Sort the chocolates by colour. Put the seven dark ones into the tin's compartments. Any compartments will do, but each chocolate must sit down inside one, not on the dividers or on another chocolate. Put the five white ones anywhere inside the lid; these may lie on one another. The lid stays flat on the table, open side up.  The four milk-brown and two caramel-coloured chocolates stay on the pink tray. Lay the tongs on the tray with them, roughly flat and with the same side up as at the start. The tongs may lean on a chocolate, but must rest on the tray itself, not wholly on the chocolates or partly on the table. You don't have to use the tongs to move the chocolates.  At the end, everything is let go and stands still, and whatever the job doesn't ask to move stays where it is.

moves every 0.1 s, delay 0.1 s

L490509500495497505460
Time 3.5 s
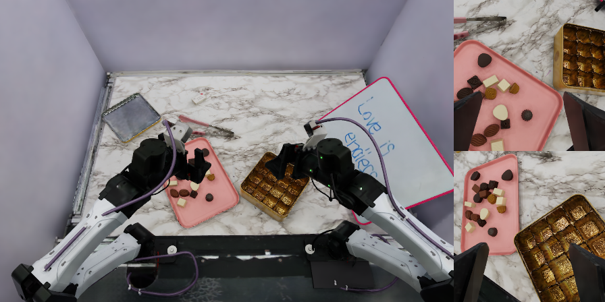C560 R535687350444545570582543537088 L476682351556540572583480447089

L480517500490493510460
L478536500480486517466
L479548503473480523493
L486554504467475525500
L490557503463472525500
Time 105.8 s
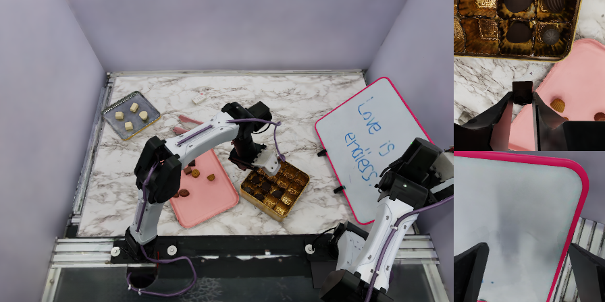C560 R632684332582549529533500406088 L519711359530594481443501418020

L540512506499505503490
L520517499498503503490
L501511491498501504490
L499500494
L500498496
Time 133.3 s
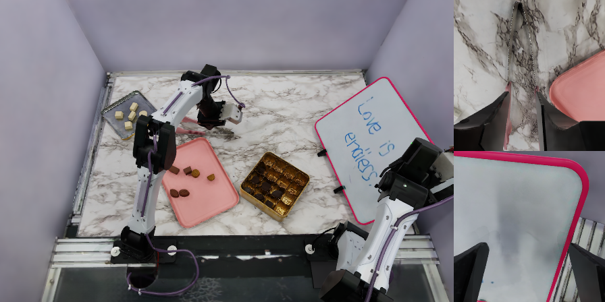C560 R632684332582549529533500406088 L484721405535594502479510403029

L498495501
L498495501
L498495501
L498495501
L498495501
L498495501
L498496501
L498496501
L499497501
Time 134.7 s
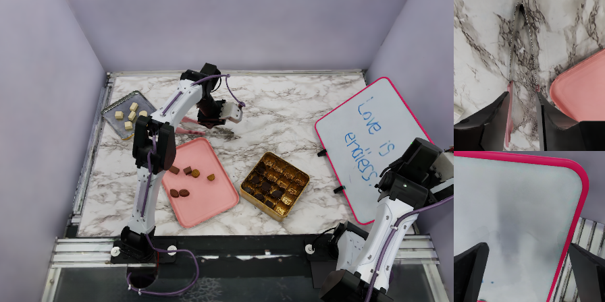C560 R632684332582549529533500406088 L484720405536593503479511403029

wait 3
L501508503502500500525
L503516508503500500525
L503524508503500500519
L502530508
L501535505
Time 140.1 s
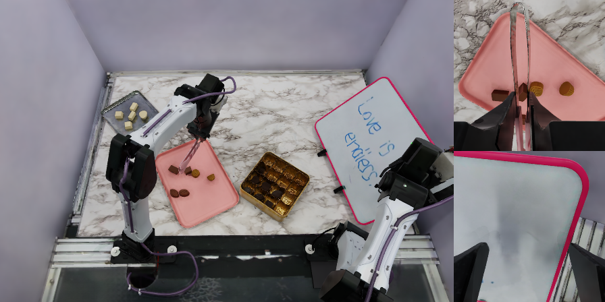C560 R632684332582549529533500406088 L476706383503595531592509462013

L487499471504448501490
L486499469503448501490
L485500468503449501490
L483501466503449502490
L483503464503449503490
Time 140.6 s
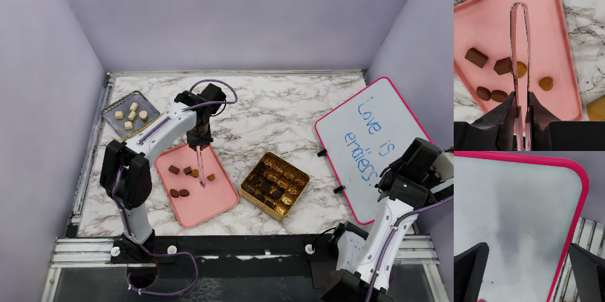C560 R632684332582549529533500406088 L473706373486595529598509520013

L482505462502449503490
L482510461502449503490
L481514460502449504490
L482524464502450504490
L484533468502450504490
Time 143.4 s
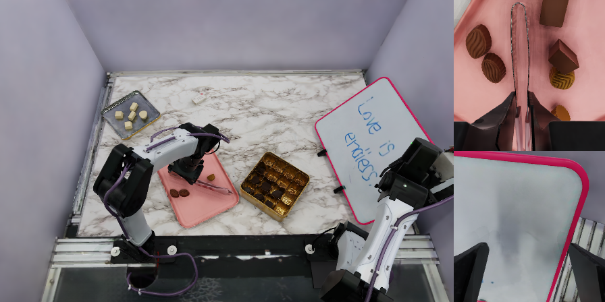C560 R632684332582549529533500406088 L465727352465594505535508593013

L500514501501500500490
L499511499500500501490
L500506500
L500503501
hold
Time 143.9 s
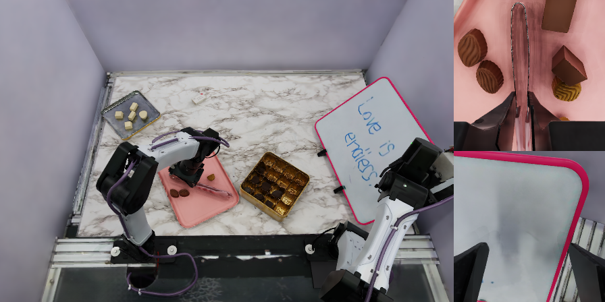C560 R632684332582549529533500406088 L464732352465593504535509593013

hold
hold
L499500501500500500533
L499500501500500500533
L499500501500500500528
hold
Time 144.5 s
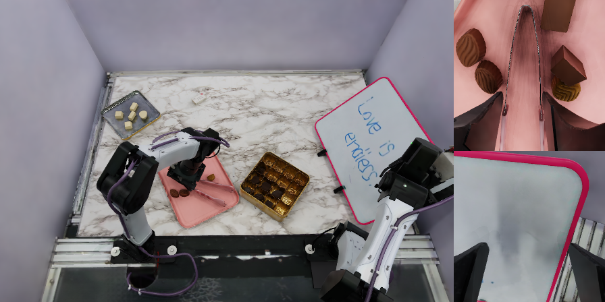C560 R632684332582549529533500406088 L464732352465594504535509593044

hold
hold
L500487500
L500475500
L500452500
L501431501
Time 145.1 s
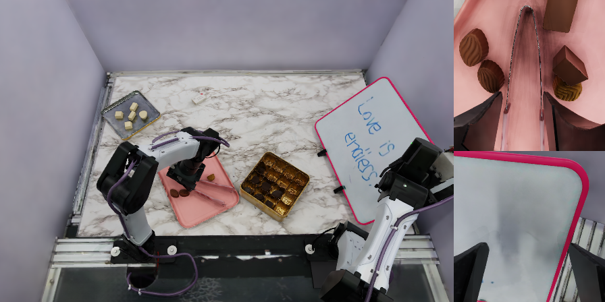C560 R632684332582549529533500406088 L464731352464593503535510593045

L500420500
L496420495
L492437489498500502500
L490453487496500503500
L490470486496500503500
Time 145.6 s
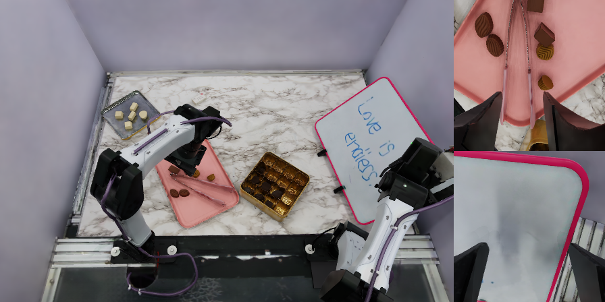C560 R632684332582549529533500406088 L467708355467594507535506593045

L492479490497500502500
L495486492
L497488495
L498488497
L498488498
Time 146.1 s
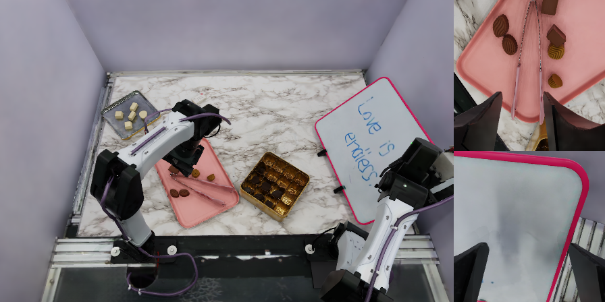C560 R632684332582549529533500406088 L465704352464593503535511593045

L499489499
L499492499
L499495499
hold
hold
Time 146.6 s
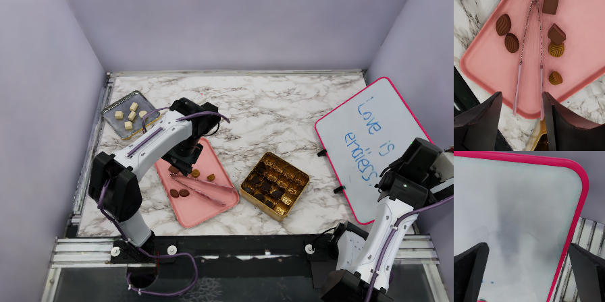C560 R632684332582549529533500406088 L464701352465593504535509593045

hold
hold
hold
hold
hold
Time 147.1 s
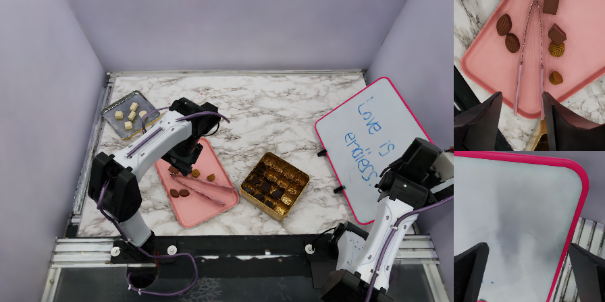C560 R632684332582549529533500406088 L464701352465593504535509593045

hold
hold
hold
hold
hold
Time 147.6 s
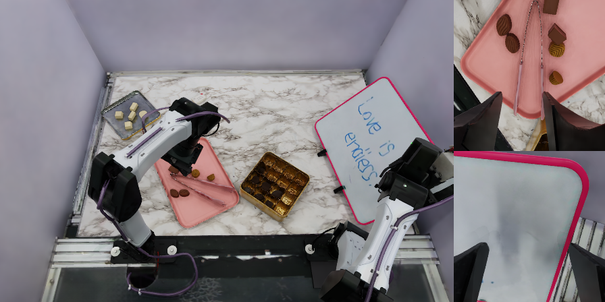C560 R632684332582549529533500406088 L464701352465593504535509593045

hold
hold
hold
hold
hold
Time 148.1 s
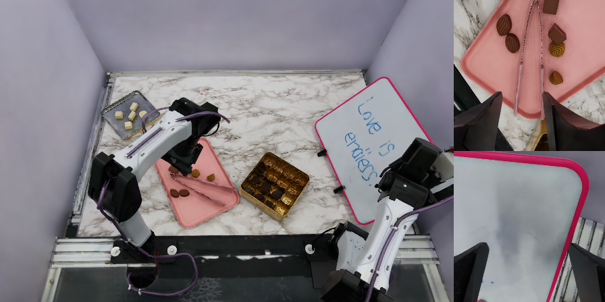C560 R632684332582549529533500406088 L464701352465593504535509593045

done
